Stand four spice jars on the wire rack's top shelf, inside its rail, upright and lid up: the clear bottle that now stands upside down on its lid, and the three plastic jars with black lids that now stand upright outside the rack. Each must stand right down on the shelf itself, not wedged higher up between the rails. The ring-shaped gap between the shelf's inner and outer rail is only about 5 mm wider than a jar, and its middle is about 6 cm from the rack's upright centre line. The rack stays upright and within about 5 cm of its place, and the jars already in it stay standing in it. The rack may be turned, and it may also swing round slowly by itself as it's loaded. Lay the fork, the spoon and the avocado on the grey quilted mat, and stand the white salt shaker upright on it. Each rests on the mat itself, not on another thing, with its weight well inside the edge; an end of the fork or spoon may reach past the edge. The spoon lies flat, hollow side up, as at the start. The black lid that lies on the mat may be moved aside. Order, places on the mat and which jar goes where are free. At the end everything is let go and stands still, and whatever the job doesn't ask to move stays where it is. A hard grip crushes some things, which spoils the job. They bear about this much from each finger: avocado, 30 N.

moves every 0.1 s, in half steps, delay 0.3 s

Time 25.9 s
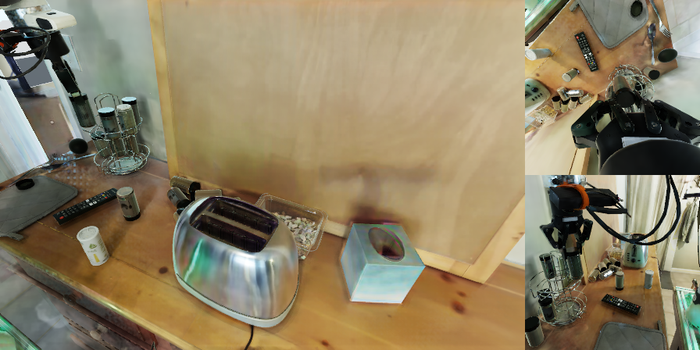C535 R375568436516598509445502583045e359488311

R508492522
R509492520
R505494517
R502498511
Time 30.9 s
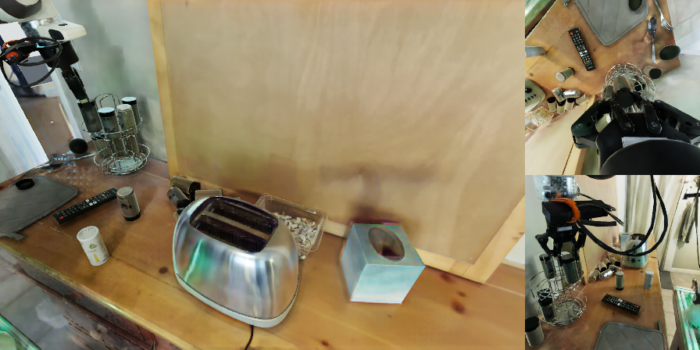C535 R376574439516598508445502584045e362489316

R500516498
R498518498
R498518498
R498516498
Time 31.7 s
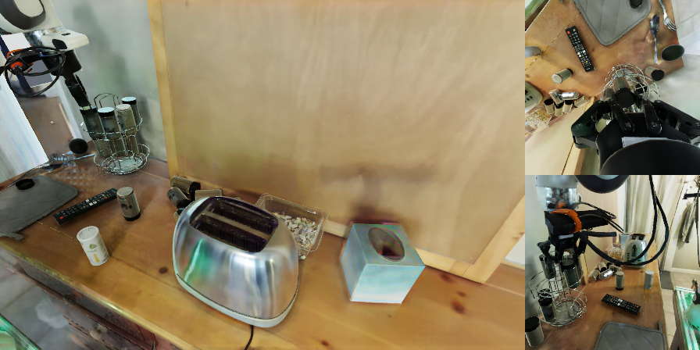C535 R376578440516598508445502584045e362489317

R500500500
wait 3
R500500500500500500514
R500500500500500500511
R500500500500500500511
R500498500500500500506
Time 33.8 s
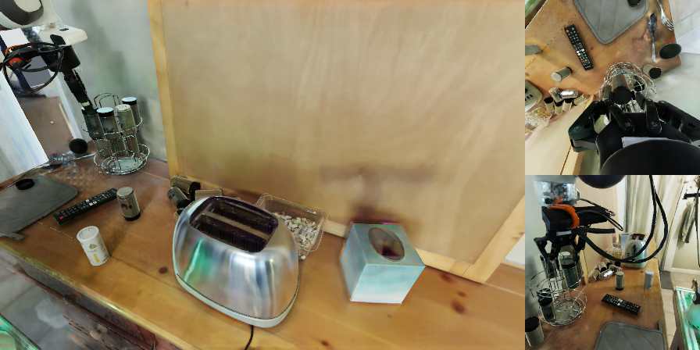C535 R375572441517598510446501584058e362489317

R421528547494528501500
R422540553494532501500
R441536546493526503500
R445542549493528503500
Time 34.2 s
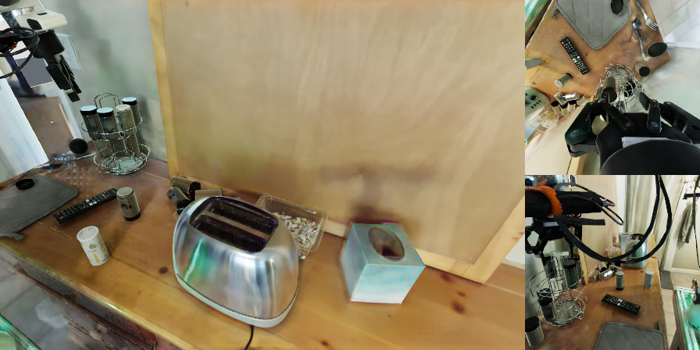C535 R363569446521597510459500591069e363490322

R448548552493532503500
R446552553494534501500
R453566557496536501500
R463576558496538501500
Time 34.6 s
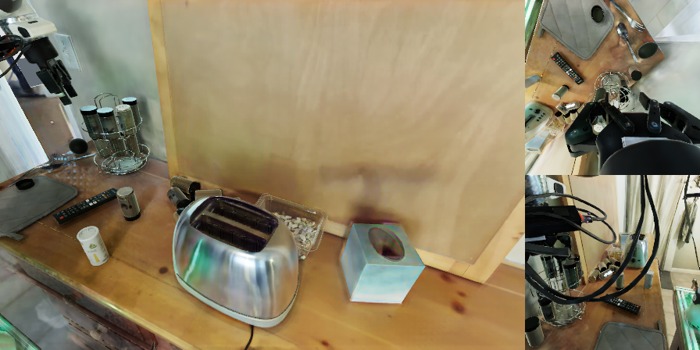C535 R356574452523597507472500596069e365494331

R476574555494538501500
R493578552494538499500
R504576547494536499500
R509572540496532499500
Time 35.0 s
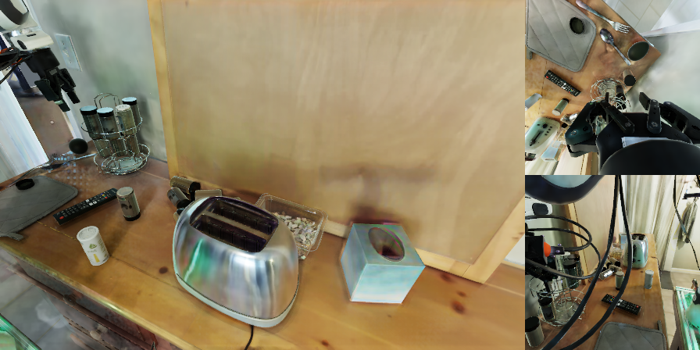C535 R350584459524597504490499599069e367499343

R508562534496526501500
R507548528496522501500
R504538523496518501500
R503530519496514499500
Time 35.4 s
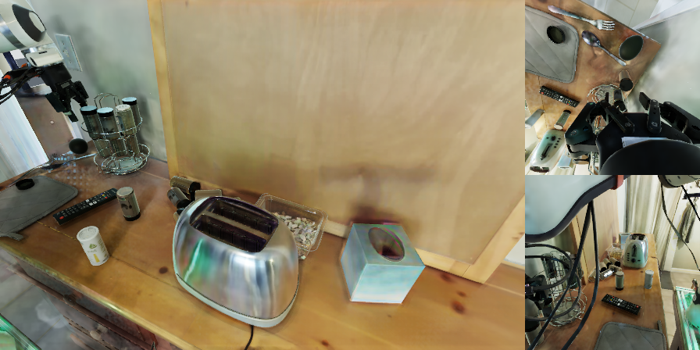C535 R351596466526597499508499600069e368507353

R501524514496512499500
R500520510496510499500
R501520508496510501500
R501518506494510501500
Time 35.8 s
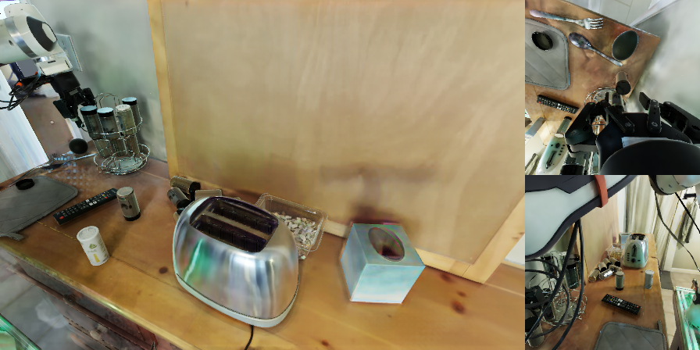C535 R352601468526597498514498599069e368510357

R503520507494508501500
R501516504494506499500
R500512502496504499500
R498508500
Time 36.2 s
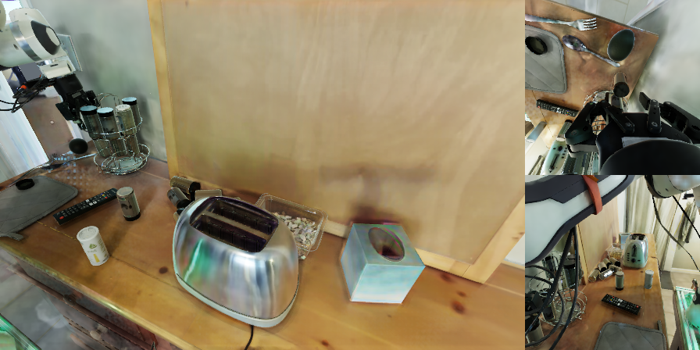C535 R353603470526597497519498598069e367512359

R498504498
hold
hold
hold
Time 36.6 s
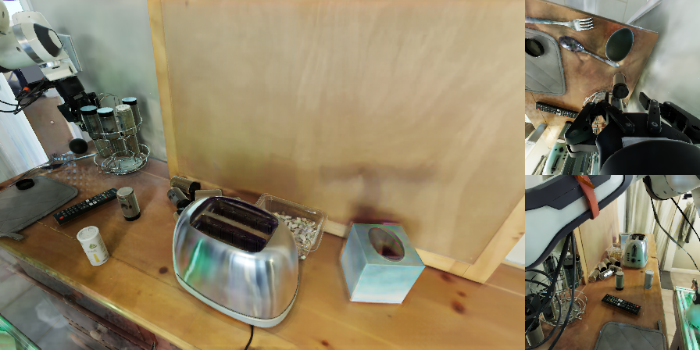C535 R353604470526596497520498598069e367513360

hold
hold
hold
hold
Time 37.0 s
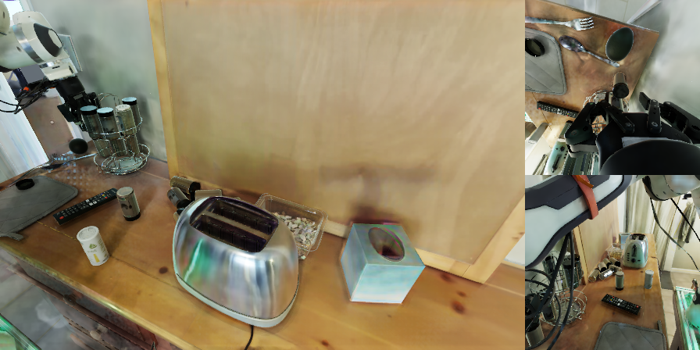C535 R353604470527596495521499598069e367513361

hold
hold
hold
R503516496
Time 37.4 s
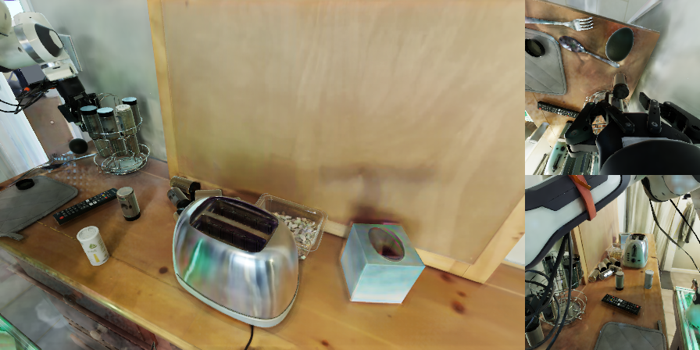C535 R353605470527596495521500598069e367514362

R507532495
R511548494
R516560493
R513558494
R511550496
R507532497
R504518499
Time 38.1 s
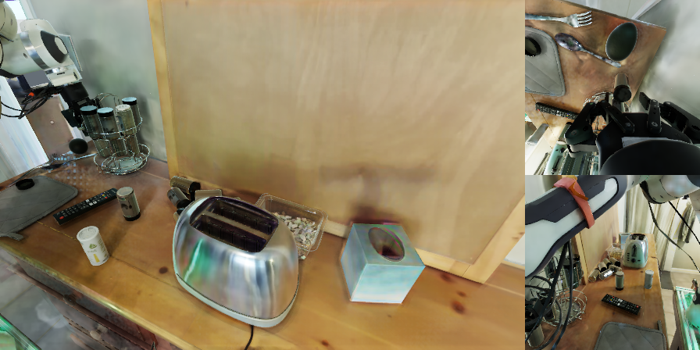C535 R355612469526596493521502598069e368516363

R502508498
R502504498
R502504498504498501460
R502504498504498501460
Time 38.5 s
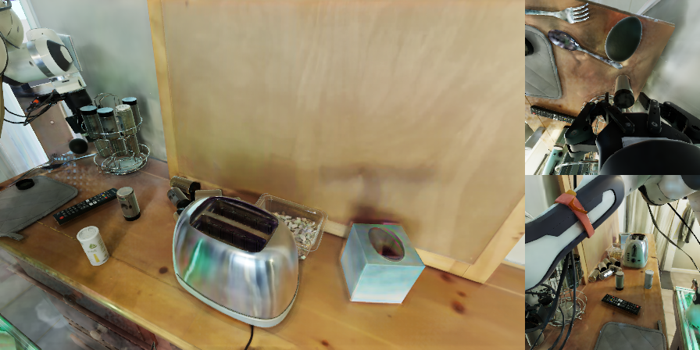C535 R355615469526596492521502598069e368516363

R505504497504498501460
R507500495502500500460
R507496495502500498460
R507496495500500498460
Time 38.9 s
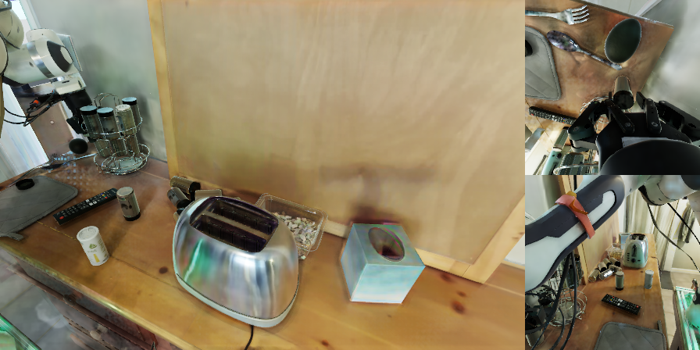C535 R355616470525597494521501598047e368516363

R503496496500500498460
R500496498500500500460
R498496500
hold
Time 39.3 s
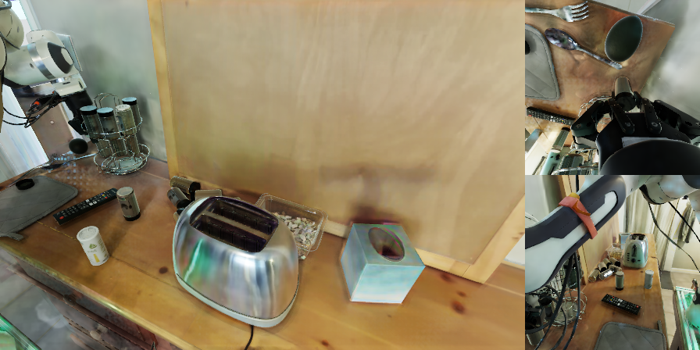C535 R356616469526596494520501598045e369516363

hold
hold
R496470499
R494440499
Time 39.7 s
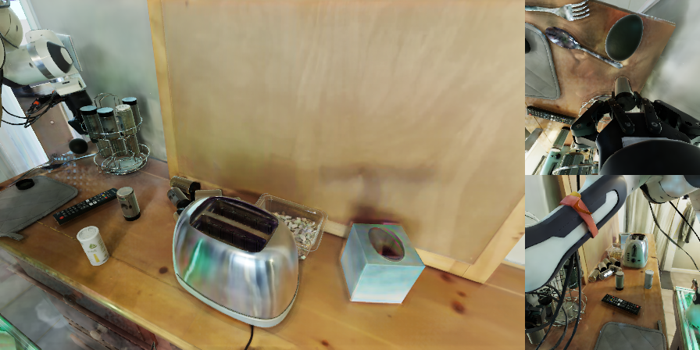C535 R356615469526596494520500598045e369515362

R489396492
R483364483498504502490
R476346473495504503490
R471342468493504505490
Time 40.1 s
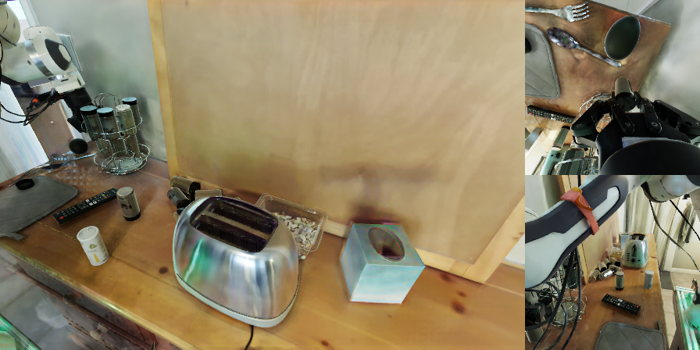C535 R356608469527596496521498598045e368512359

R472346463493504505490
R474352461491502506490
R487362449491502506490
R499370439491504506490
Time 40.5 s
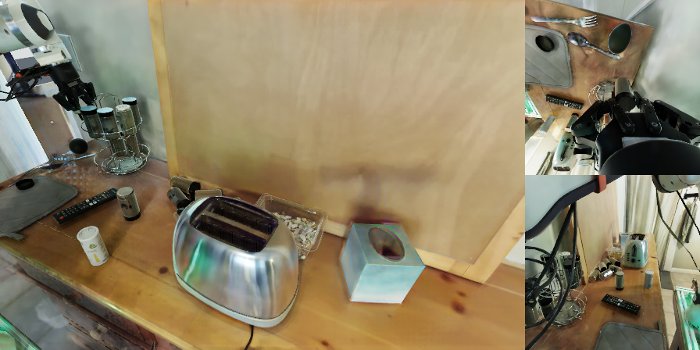C535 R354587466528596496524497597045e366507354

R520410431491504506490
R535446431492504509490
R542478434492502509490
R543496439491502506490
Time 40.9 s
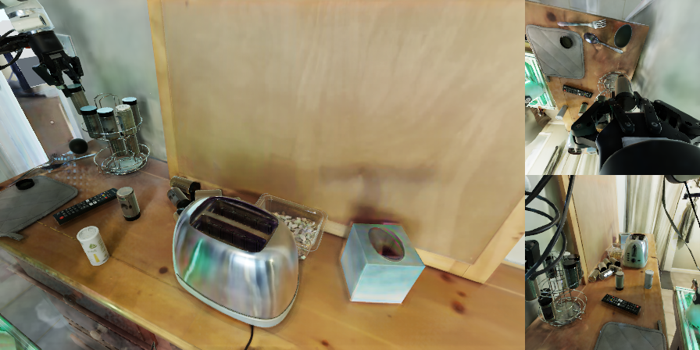C535 R355567458529596495527497596045e365502347

R526504454493500507490
R519510471495498507490
R515512482497496508490
R516512491499496508490
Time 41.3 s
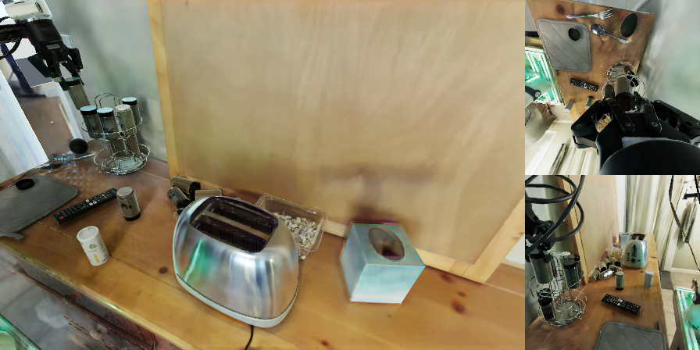C535 R362563450528596492530499595045e365497340

R513512494499496508490
R511510496499496508490
R509508495498496510490
R509506495498496510490
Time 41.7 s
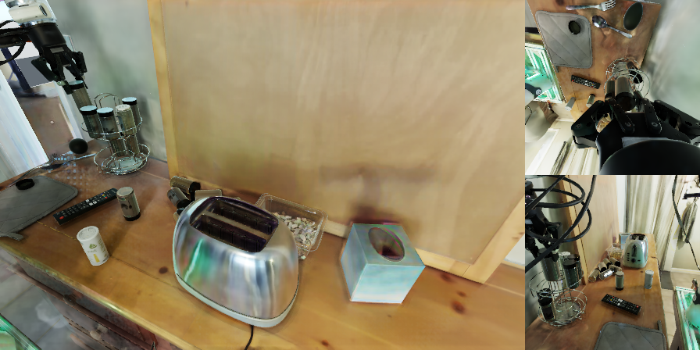C535 R366565448529595491531500595045e366496338

R509506497498496510490
R502502498499496508490
R496500499499496508490
R492498501501496508490
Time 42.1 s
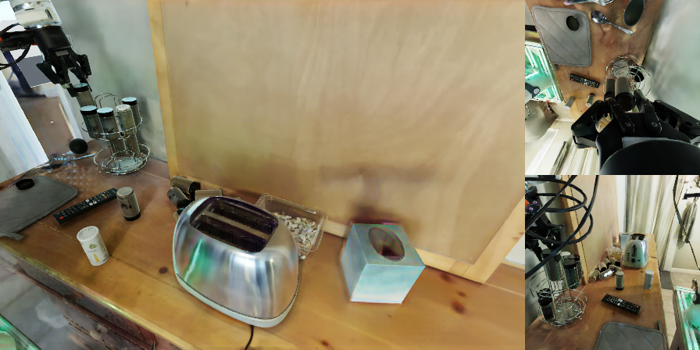C535 R369566448529595490531500595045e366496337

R492498501501496508490
R492498501499496508490
R492498501499496508490
R494498501499496508490
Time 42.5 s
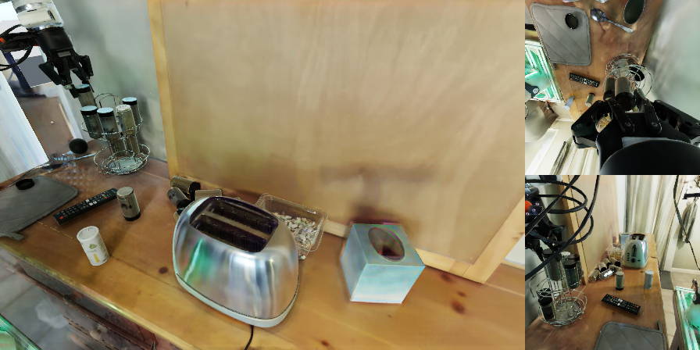C535 R369567448529595491531500595045e367496336

R496498501499498506490
R496498501
hold
R497500504
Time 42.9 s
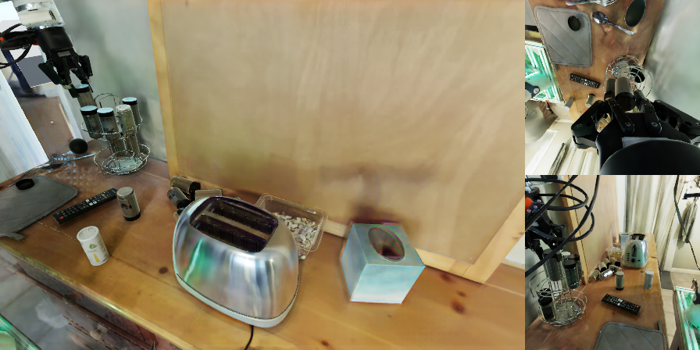C535 R369567448526596491529502596045e367495336

hold
hold
hold
hold
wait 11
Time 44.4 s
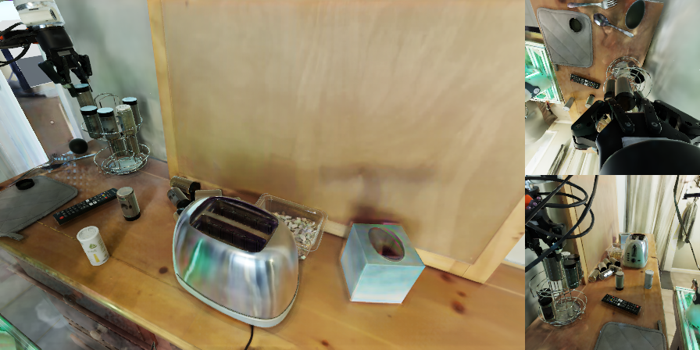C535 R368566448525596491529502596045e367495336

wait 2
R498506498
R498512500498500502490
R496516499
R496520501495500503490
R496522501495500503490
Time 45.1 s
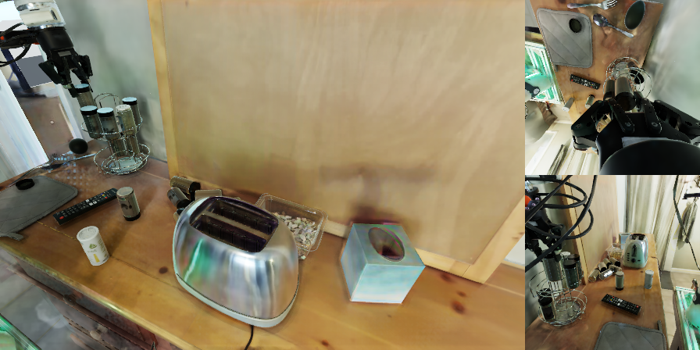C535 R368567448525596490529502596045e367496337

R493522503495500505490
R493516503495500505490
R494508501
R496502499
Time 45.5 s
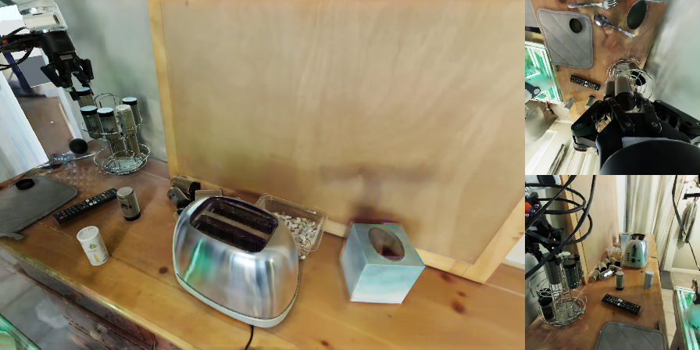C535 R368570449524596488529504596045e367497339

R496498497
R497498495
R495498495
R497498495
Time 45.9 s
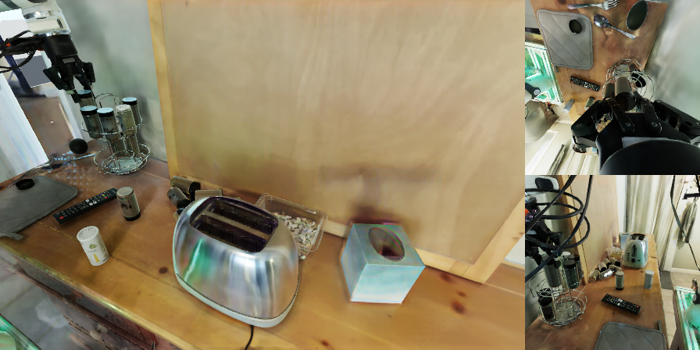C535 R367571449523597488529505596045e368497340

hold
hold
hold
R500508500
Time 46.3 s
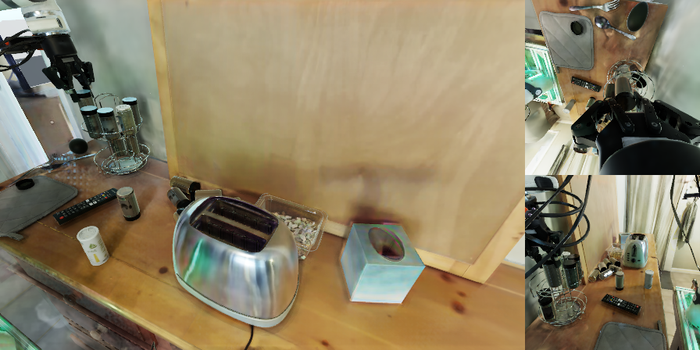C535 R367571449522597487529506595045e368497340

R500514500
R500516500
R502520500
R502522500
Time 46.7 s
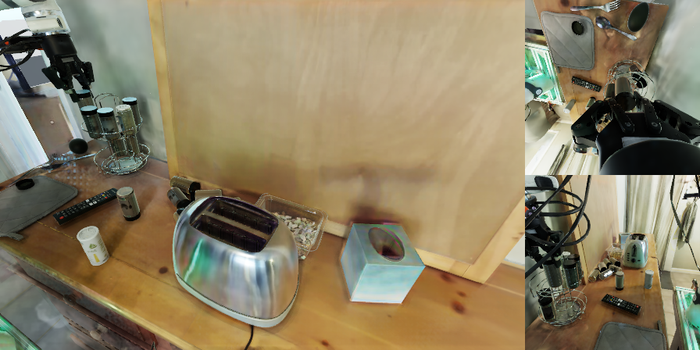C535 R367571449522597487529506596045e368497340

R502522500
R502524500
R502526500
R502526500
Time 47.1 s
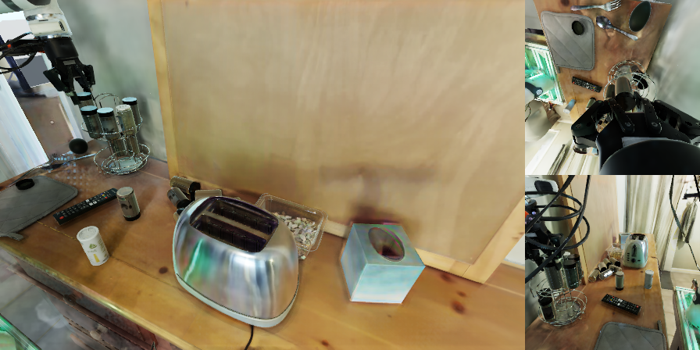C535 R367573449522597486529508595045e368498341

R502526500507500497490
R502528500507500497490
R502526498507502497490
R502526498505502497490
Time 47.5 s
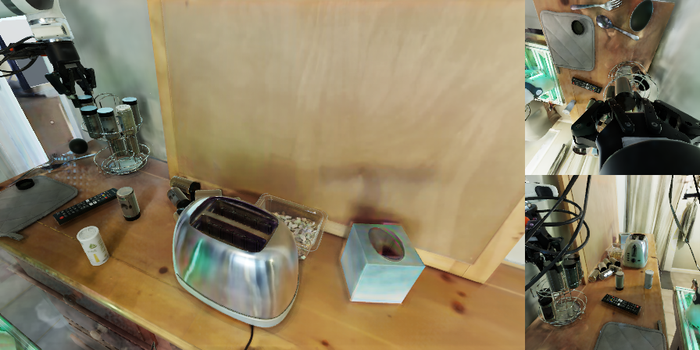C535 R367576449521597485528509595045e368498341

R502526498507502497490
R502526500507502497490
R502522500507502497490
R502516498507502497490
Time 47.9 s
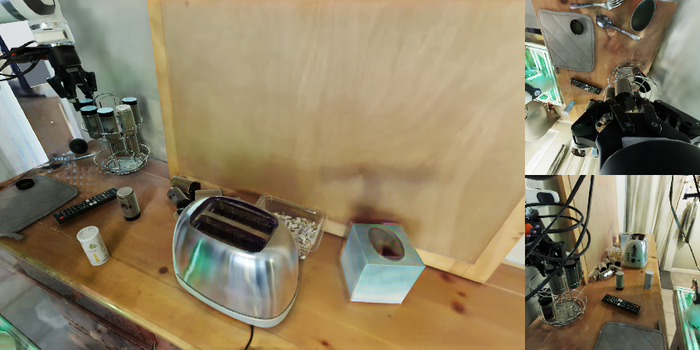C535 R367578448521597485528509596045e368498341

R500500500500500500490
hold
hold
hold
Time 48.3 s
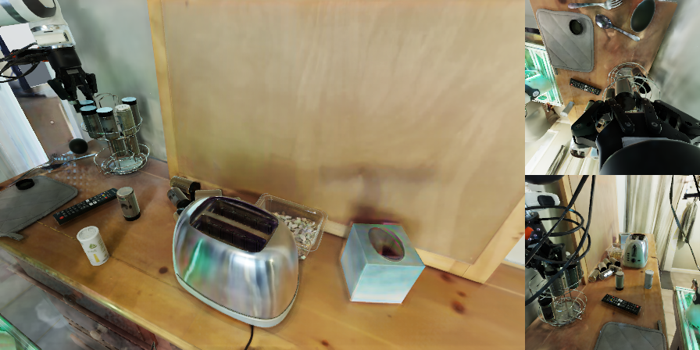C535 R367579449521597485527509596045e368498341

hold
R500502500
R501502494500490500490
R502502490500478500490
R503502482500466498490
R505504474501458496490
R508504469503454496490
R511504463505452495490
R515504460505450493490
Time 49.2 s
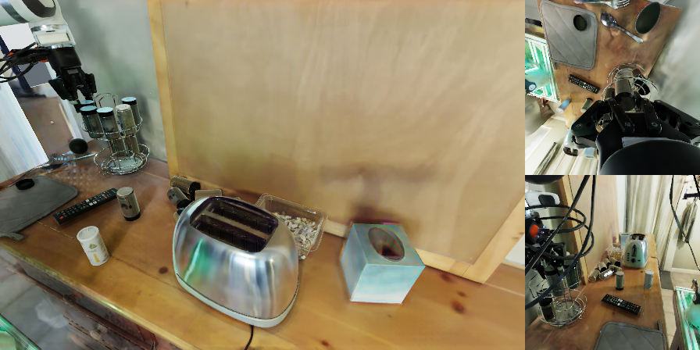C535 R367579448522597486515511598045e368498340

R520504459505450493490
R523504459505448493490
R525504460505448493490
R527504460505448493490
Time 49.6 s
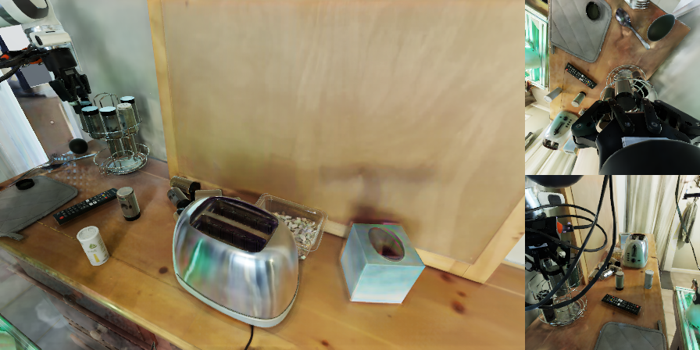C535 R367579446524597491491511599045e367495335

R527504460507450493490
R527504462507450493490
R527504462507450493490
R527504462505450495490
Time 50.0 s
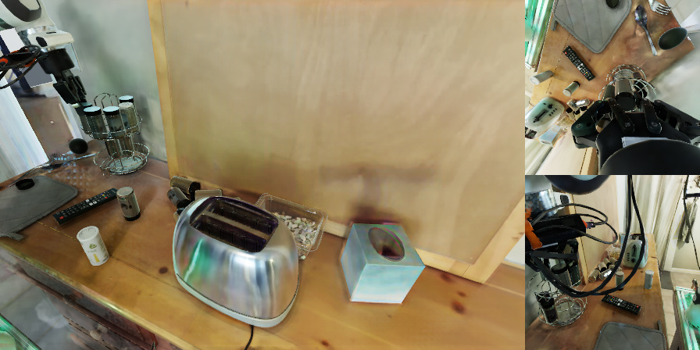C535 R370579443526597499463511592045e365492327

R529506462505450495490
R531506465505450495490
R533504465505450495490
R534504467505450495490
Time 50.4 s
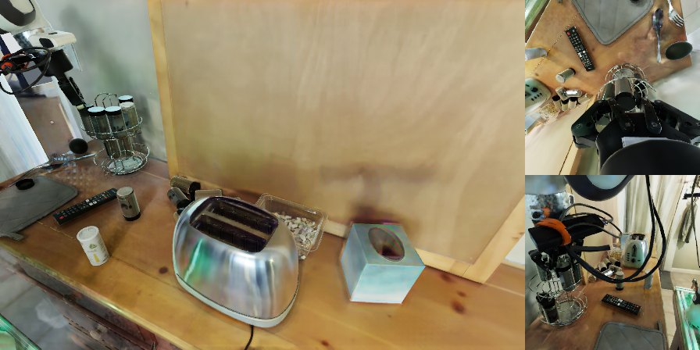C535 R372579441526596506441511580045e363490320

R536504470505450495490
R535504472505452495490
R535504474505452495490
R535504476505450495490
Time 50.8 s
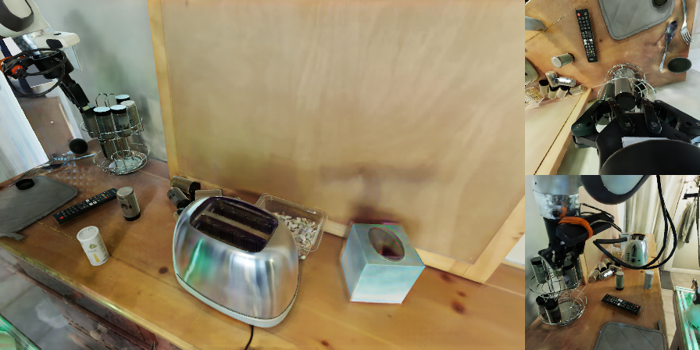C535 R375579440524596512424511564045e362489315

R536504478507450495490
R536504480507450495490
R536504482507450495490
R533504486507450495490
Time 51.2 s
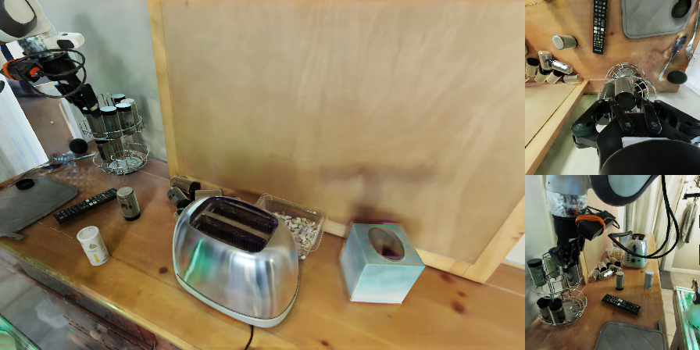C535 R379579439521596517411512544045e361488311

R531504487507450495490
R528504491505452495490
R526504492505452495490
R516502491505466495490
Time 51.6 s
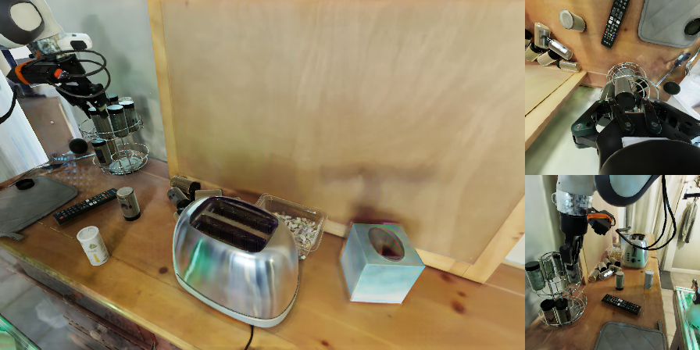C535 R383579439516596522403511520045e361488308

R514504492507468495490
R511504494507466495490
R511504494507468495490
R515504495507468495490
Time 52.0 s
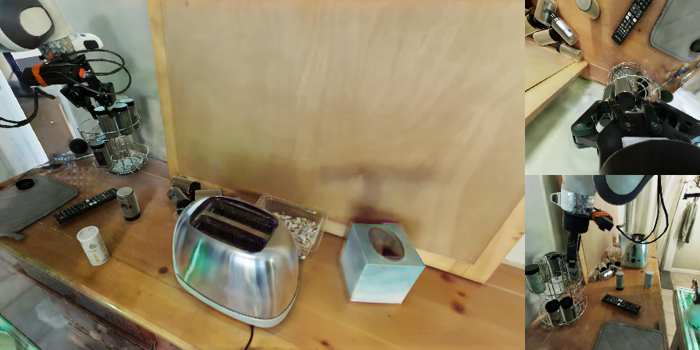C535 R387579439511596525401512498045e362488307

R515504497507466495490
R511504496505476497490
R505506493505486497490
R501506494505494497514
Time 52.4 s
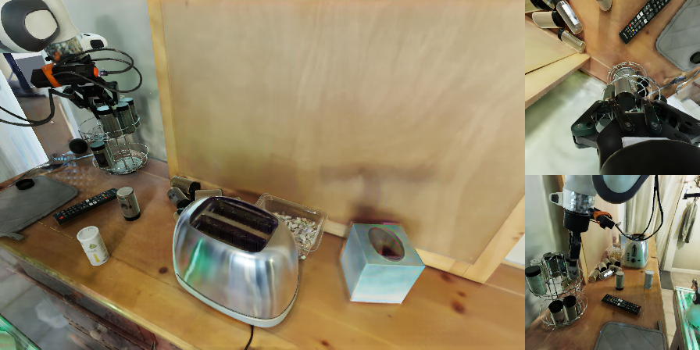C535 R389579440507596527403513482045e363488307

R499506494505496497511
R499506494507498497511
R501506494507498497506
R501506492
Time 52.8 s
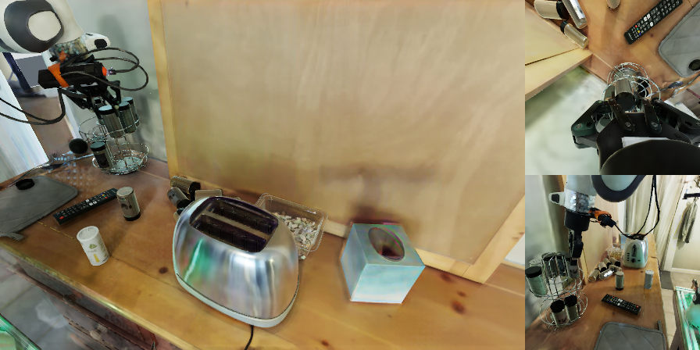C535 R389579440507596528403513478053e363488307

R500504490
R500500490
R501498492
R501496496
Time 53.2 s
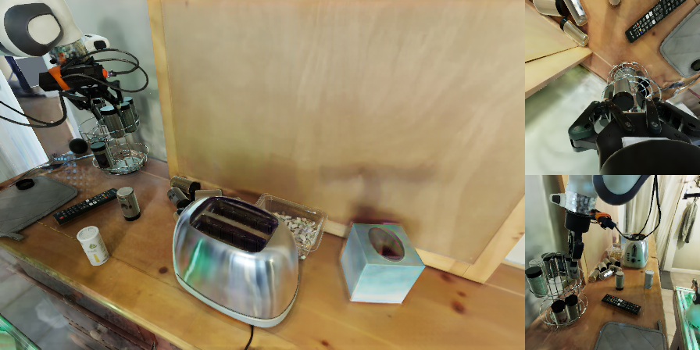C535 R389580440507595530404514477056e363488306

hold
hold
hold
R499502504
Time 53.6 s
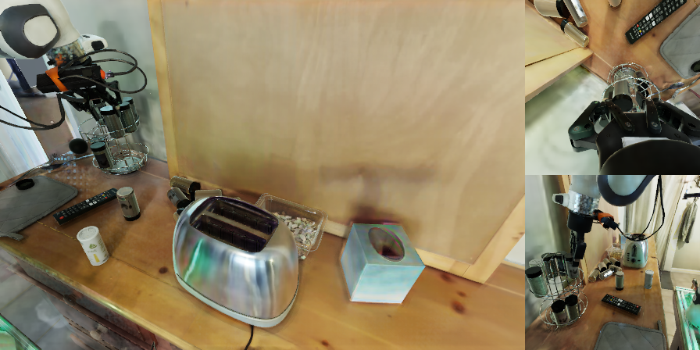C535 R389579439508595530404515478056e362488305

R499502504
R499502504
R499502504
R499502504
R499502504
R499502504
R499502504
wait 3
R501498504
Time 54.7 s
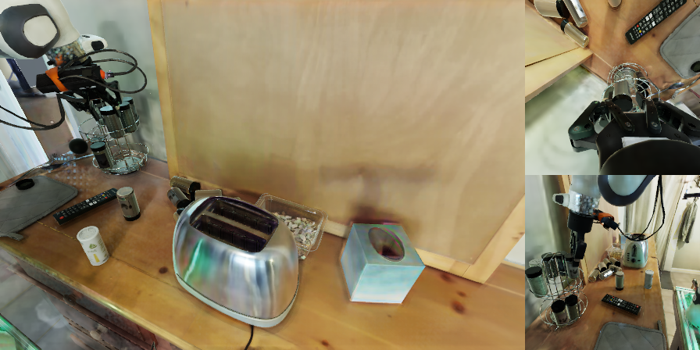C535 R389580439508595530404515477056e362488305

R501498504
hold
hold
hold
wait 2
